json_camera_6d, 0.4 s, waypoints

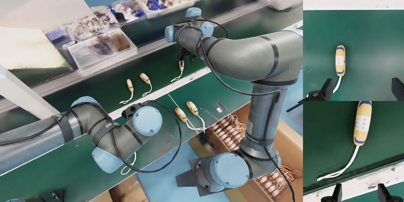R 231 -252 986, 6 64 77, 98 -16 6, 55. L -51 145 666, -14 29 95, 86 -44 26, 88. Camera 822, 0 -51 -86
{"right": {"position": [0.231, -0.252, 0.986], "rotation": [-0.164, -0.753, 0.637, 0.985, -0.163, 0.061], "gripper": 0.055}, "left": {"position": [-0.051, 0.145, 0.666], "rotation": [-0.492, -0.849, 0.193, 0.860, -0.439, 0.261], "gripper": 0.088}}

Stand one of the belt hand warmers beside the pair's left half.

{"right": {"position": [0.227, -0.317, 1.048], "rotation": [-0.043, -0.855, 0.517, 0.999, -0.038, 0.021], "gripper": 0.055}, "left": {"position": [-0.167, 0.196, 0.617], "rotation": [-0.511, -0.790, 0.340, 0.858, -0.444, 0.259], "gripper": 0.087}}
